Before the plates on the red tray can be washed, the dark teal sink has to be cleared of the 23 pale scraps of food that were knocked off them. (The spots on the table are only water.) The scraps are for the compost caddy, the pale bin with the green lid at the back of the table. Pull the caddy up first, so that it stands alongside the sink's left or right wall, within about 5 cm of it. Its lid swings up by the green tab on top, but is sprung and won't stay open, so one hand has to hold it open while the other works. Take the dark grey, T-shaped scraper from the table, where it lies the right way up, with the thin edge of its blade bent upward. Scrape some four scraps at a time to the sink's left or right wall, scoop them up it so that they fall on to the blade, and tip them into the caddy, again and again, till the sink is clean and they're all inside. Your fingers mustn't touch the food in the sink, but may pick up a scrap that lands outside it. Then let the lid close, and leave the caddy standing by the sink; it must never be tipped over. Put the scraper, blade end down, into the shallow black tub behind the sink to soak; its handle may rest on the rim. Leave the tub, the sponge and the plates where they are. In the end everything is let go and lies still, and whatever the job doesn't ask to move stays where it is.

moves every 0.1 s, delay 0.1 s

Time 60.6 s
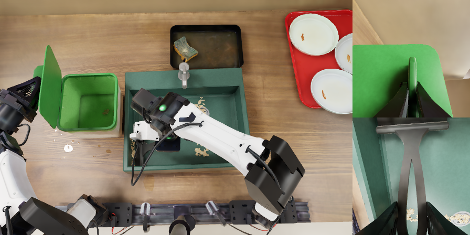C572 R490697294492600495500505600031 L410656326547507588519402498009

R483481507502499512490
R486481507502499517490
R490483508502499523490
R493482509501498529490
R495482509500497533490
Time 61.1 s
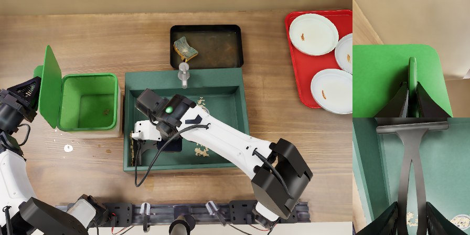C572 R490698295483599497501503600031 L410656326547507588519402498009

R497483508499496535490
R503482506498496535490
R508480504496495536490
R510469508496496531490
R511460514497496526490
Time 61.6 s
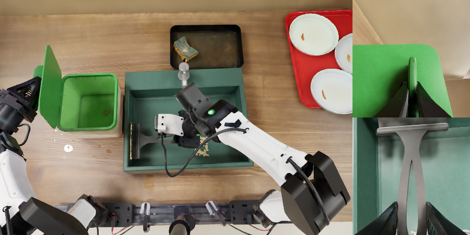C572 R496699298449586496501505600031 L410656326547507588519402498009

R502449529500496520490
R496441541502496515490
R484435557506497513490
R482441562506499510490
R467456554506500508490
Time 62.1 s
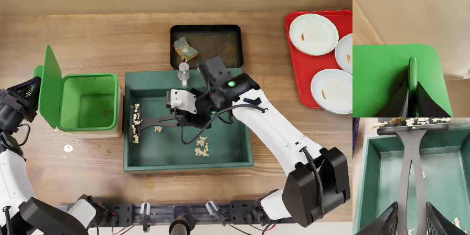C572 R497684310437577491500511599031 L410656326547507588519402498009

R452467546506500506490
R441479532503500504490
R435486523501501501490
R438489525506501500490
R440488531512501499490
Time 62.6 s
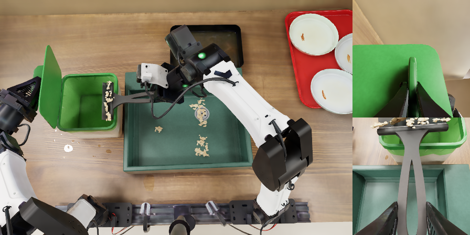C572 R476676323434575492495506600031 L410656326547507588519402498009

R461486530524499498490
R480486526534496497490
R494484523541494496490
R503482518544492494490
R505475513545491494490
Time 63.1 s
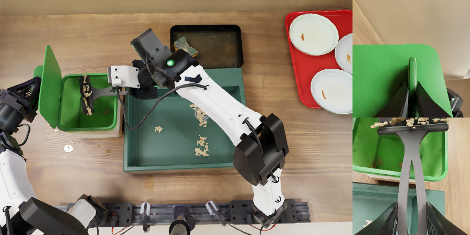C572 R461678330437577512488475596031 L410656326547507588519402498009

R505471510544491494490
R506476507535493494490
R507482505526495495490
R507484507517498497490
R506482508511500499490
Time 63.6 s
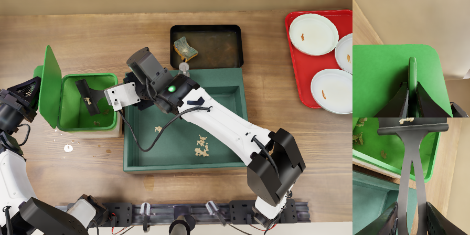C572 R461677330439571535473440575031 L410656326547507588519402498009

R507479504500503500490
R509478498491506500490
R510468494479511502490
R508462495470516504490
R513459500467518508490
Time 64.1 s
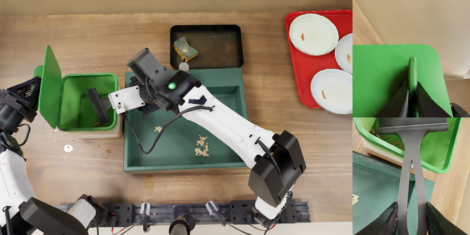C572 R467676324449582525470456584031 L410656326547507588519402498009

R521462505466520509490
R543472500471518507490
R557479493476514507490
R569487490483510503490
R575484490489508502490
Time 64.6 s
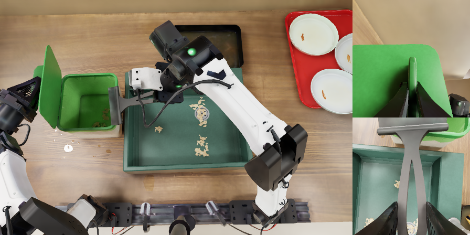C572 R486671320455589498492498600031 L410656326547507588519402498009

R573487496498503499490
R571494501502500496490
R570501504505497493490
R572505506506497490490
R574507506507496488490
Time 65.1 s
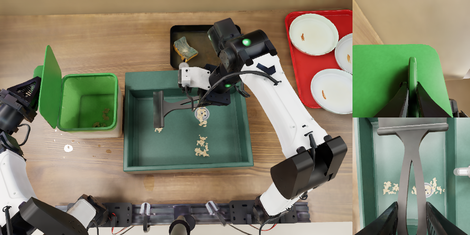C572 R516672318462592492501509600031 L410656326547507588519402498009

R576507506508496487490
R576508506507496486490
R577509505507496485490
R570511506506496486490
R564511508506497487490
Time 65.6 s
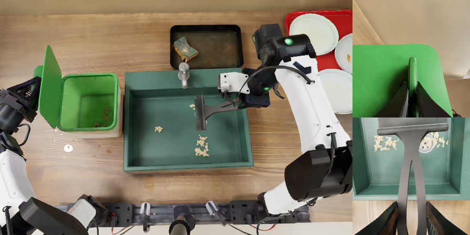C572 R545679318478597493502508600031 L410656326547507588519402498009

R544515516506497491490
R529519521505498494490
R516521519503498497490
R509524515499499498490
R508516509
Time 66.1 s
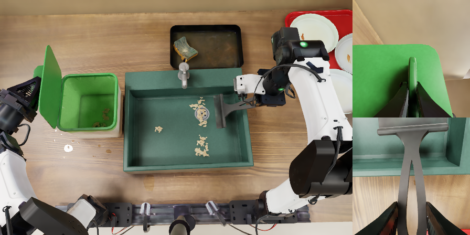C572 R557687323486599497500503600031 L410656326547507588519402498009

R508507507
R507501506
R507500507
R507500507
R506500506
R504499506
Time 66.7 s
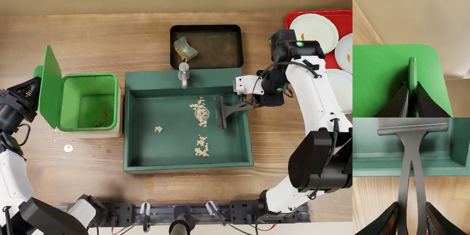C572 R558691324487599495500505600031 L410656326547507588519402498009

R502498505
R501497504
R501497504
R500497503
R500498502
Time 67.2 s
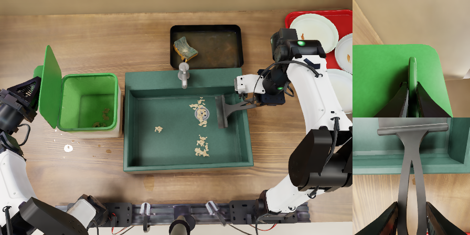C572 R559690325487599496500504600031 L410656326547507588519402498009

hold
hold
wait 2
R498504501500501498490
R495507503500502496490
R492512503499503493490
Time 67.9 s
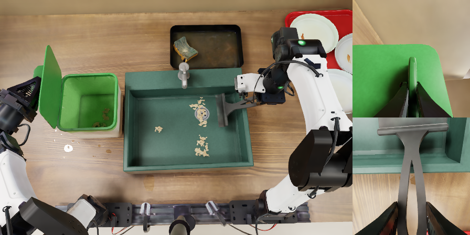C572 R559690326488599497500503600031 L410656326547507588519402498009

R487516501498503492490
R486517498497502493490
R488517495496503493490
R493514492495503495490
R496512491496502497490
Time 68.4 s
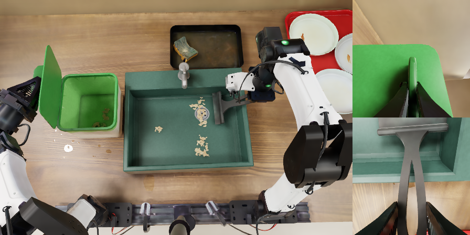C572 R555694329496600499500501600031 L410656326547507588519402498009

R498509492497502498490
R498508492497501498490
R498507492497501499490
R498507492497501499490
R498506493
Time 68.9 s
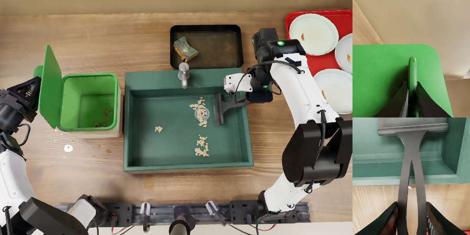C572 R555695329498600497502503600031 L410656326547507588519402498009

R498503495
R499501497
R499501498
R499501498
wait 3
R495501499
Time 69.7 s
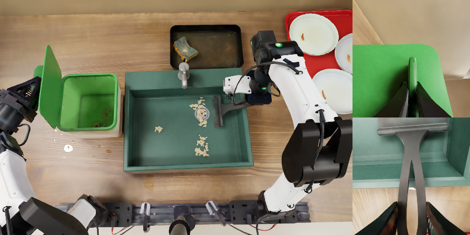C572 R555696327498600496503504600031 L410656326547507588519402498009

R491501499500500500490
R484500499
R479498500
R474497501501502500490
R472497502501503500490
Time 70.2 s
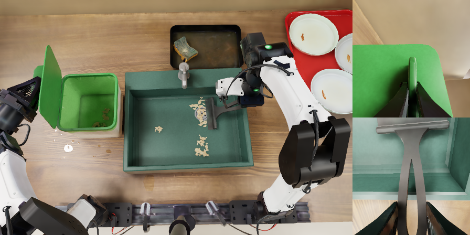C572 R548697326499600495501505600031 L410656326547507588519402498009

R467497503501504500490
R463497505501504500490
R459496507501504501490
R457494508502504501490
R457493507502504501490
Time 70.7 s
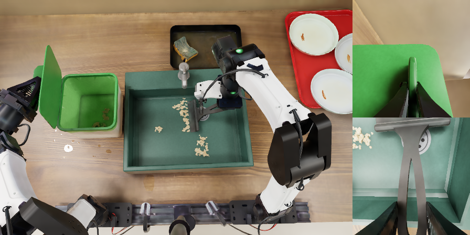C572 R533698325500600495500505600031 L410656326547507588519402498009

R457493507502504501490
R457493507502504501490
R457492508502504501490
R456492508502504502490
R456493508502504502490
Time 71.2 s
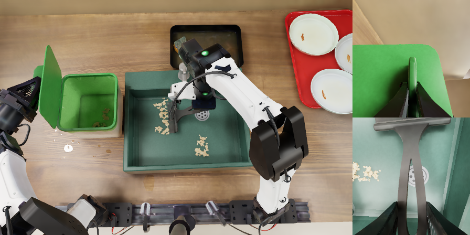C572 R515698324501600495500505600031 L410656326547507588519402498009

R457493507502504502490
R457493507502504502490
R460494507502504502490
R463494508502503502490
R469494507501503502490
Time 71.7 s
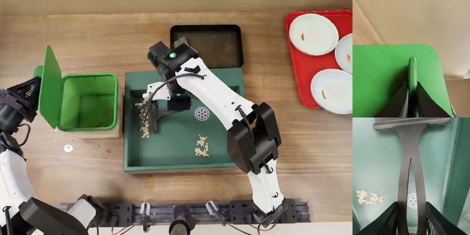C572 R498698324502600495500505600031 L410656326547507588519402498009

R473494507502503502490
R477493507501503503490
R479491506501502503490
R480488507502502503490
R479487507502501504490
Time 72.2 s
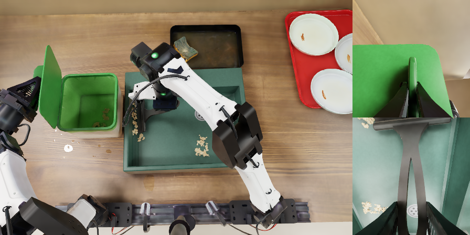C572 R489697324503600495502505600031 L410656326547507588519402498009

R483489507502501504490
R488493506502500504490
R490490505502500505490
R489486504502500506490
R489484506502499512490
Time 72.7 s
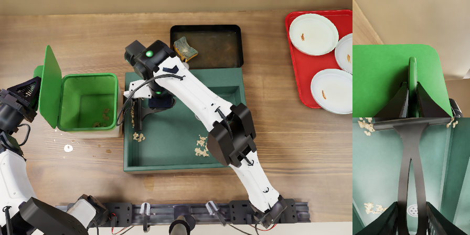C572 R487695324503600496503504600031 L410656326547507588519402498009

R490484507503499517490
R495486505502498523490
R498484502501498528490
R500483499500497533490
R501482497500497535490
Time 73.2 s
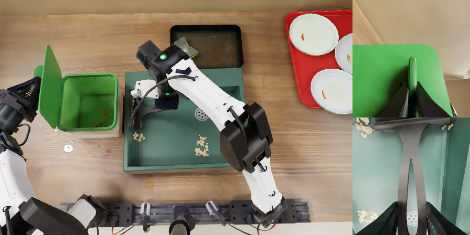C572 R489699325489599497502503600031 L410656326547507588519402498009

R506475490498497537490
R511471483496496537490
R513459480495496532490
R514448482496497526490
R502432494500498520490
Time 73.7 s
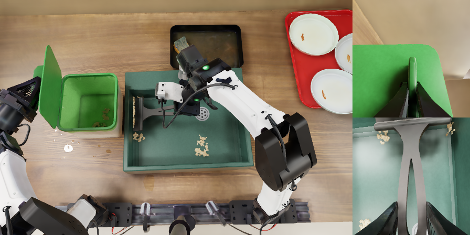C572 R497697320455589493503509600031 L410656326547507588519402498009

R494423503502498515490
R470430518506499512490
R450441527509499510490
R437466522504499506490
R435487516
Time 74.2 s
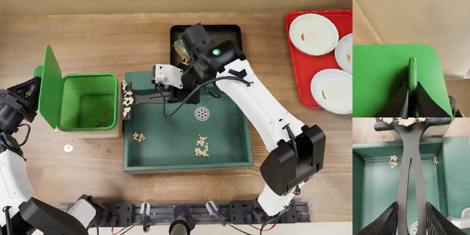C572 R489675323444583495500506600031 L410656326547507588519402498009

R436493523504501500490
R437488531511501501490
R458483529524498500490
R480483523534495498490
R497481518541493495490
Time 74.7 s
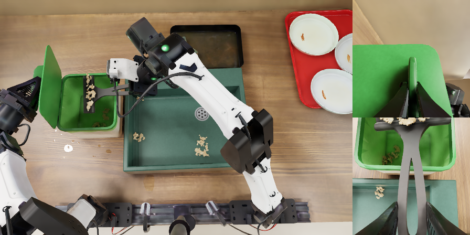C572 R463676330445583503495493600031 L410656326547507588519402498009

R506477513544491493490
R508469509544490493490
R508468507543490493490
R510475504534492493490
R511482502525494493490
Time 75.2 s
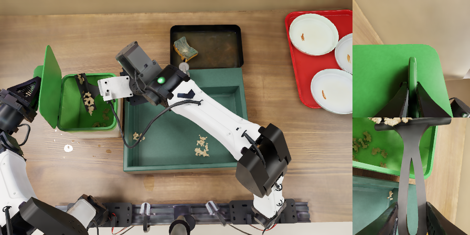C572 R460676332447577537481447583031 L410656326547507588519402498009

R510482504516497495490
R508479506511498498490
R505474506508499502490
R503473505507500503490
R503473505506500504490
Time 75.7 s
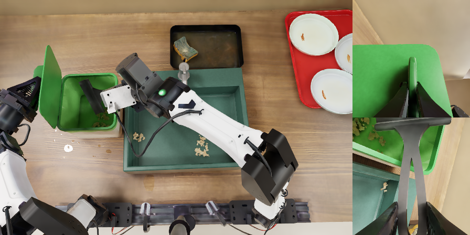C572 R462678331451576544472439574031 L410656326547507588519402498009

R502473505506500504490
R502477504505500503490
R501485504503500502490
R500493504
R500496504
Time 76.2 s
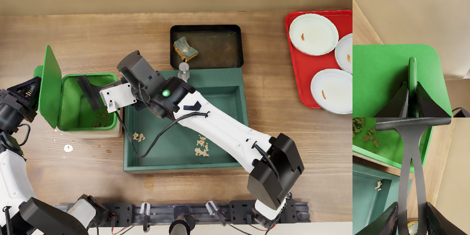C572 R462672331449572547473435571031 L410656326547507588519402498009

R499496504
R499496503
R499497502
hold
hold
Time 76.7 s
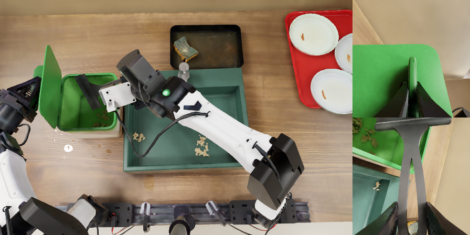C572 R462671332448572547473434571031 L410656326547507588519402498009

hold
R504502496492503499490
R508504491484505497490
R511500486471510497490
R509501482461514499490
R511497487459516503490
R514491491460517507490
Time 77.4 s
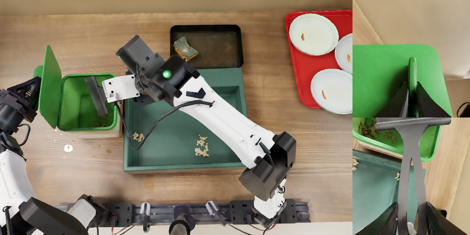C572 R470666327459586530477459588031 L410656326547507588519402498009

R534496487465515506490
R551504480470512504490
R565512473475509499490
R572508469480506497490
R570507469488503495490
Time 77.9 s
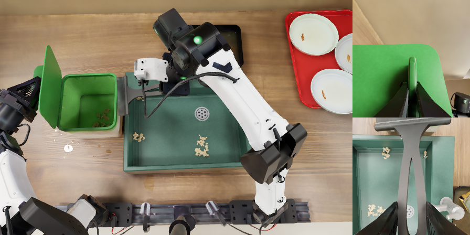C572 R492665324464593503499496600031 L410656326547507588519402498009

R567513471493499493490
R566520471495497490490
R568524472496496487490
R570525474497496485490
R571526474497496484490
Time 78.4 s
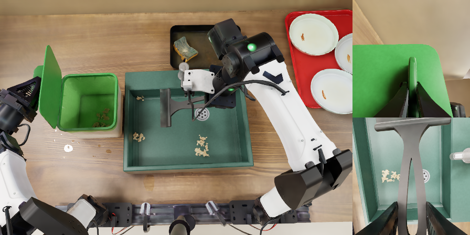C572 R521668315474597500504501600031 L410656326547507588519402498009

R571526474497495484490
R571527474497495484490
R568527475497495485490
R565527477497496485490
R547533478497496489490
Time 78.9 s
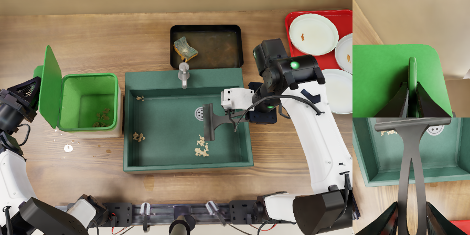C572 R550675308492600501506499600031 L410656326547507588519402498009

R531540478496496493490
R515541476494496496490
R507538474492497498490
R503526480493498499490
R501516485494499500490
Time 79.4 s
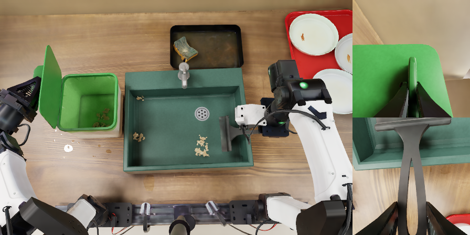C572 R560686302500600501504499600031 L410656326547507588519402498009

R501510489495499500490
R500510489495499500490
R500510489495499500490
R500510489495499500490
R500508492496499500490
R500505495
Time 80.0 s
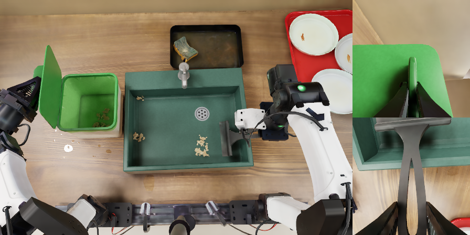C572 R560689300500600498503502600031 L410656326547507588519402498009

R500502497
R500502498
hold
hold
hold
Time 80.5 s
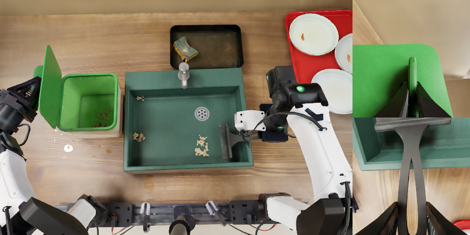C572 R560690299500600497502503600031 L410656326547507588519402498009

hold
R502494500498500503490
R503488501497499506490
R508476512498500511490
R510466525501501515490
R521474534504508519490
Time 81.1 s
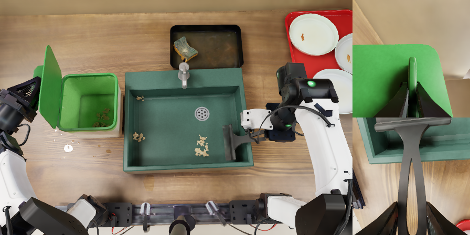C572 R564686299495600492505509599031 L410656326547507588519402498009

R528485537507514521490
R531497535507519523490
R529501533507521523490
R527503535509524523490
R526505538511526522490
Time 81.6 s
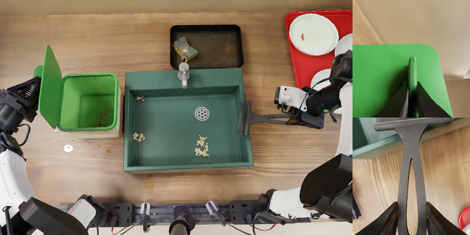C572 R580684309470595500530509595031 L410656326547507588519402498009

R523511537513528521490
R521516535513531520490
R513524527511533520490
R507532520509534522490
R500537516507531522490
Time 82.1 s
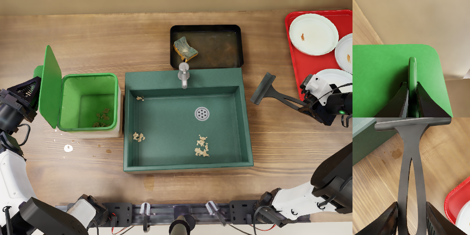C572 R593693321460586532562500578031 L410656326547507588519402498009

R496538514506529521490
R491540509502520518490
R488544502499513516490
R489541499497507513490
R490536497497505511490
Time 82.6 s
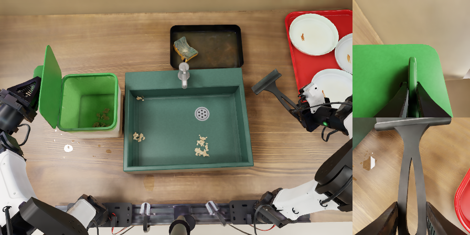C572 R594712324461578549581504559031 L410656326547507588519402498009

R492525499498503508490
R493519500499502507490
R494511502500502506490
R495505502500501506490
R495501502500501505490
